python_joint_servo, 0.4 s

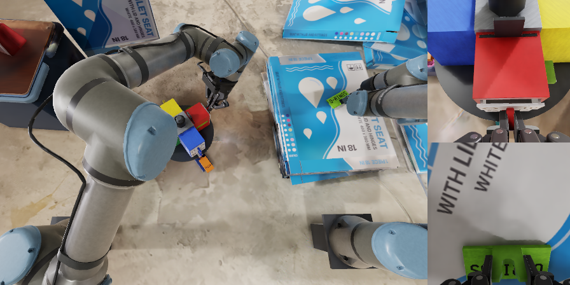R joints -92 -119 -123 -14 97 -211, 543 -570 152, 22 11 -97, -49 87 -1, 34. L joints -123 -145 -62 -91 100 200, 503 13 150, -30 42 -86, 82 57 -1, 9. Camera 75 7 945, 33 -1 -94, -1 -100 1
right.servo_j([-1.609, -2.075, -2.151, -0.240, 1.685, -3.679])
right.gripper.move(0.034)
left.servo_j([-2.152, -2.529, -1.086, -1.594, 1.738, 3.485])
left.gripper.move(0.009)

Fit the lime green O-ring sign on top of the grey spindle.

right.gripper.move(0.000)
left.servo_j([-2.148, -2.516, -1.109, -1.583, 1.740, 3.488])
left.gripper.move(0.000)
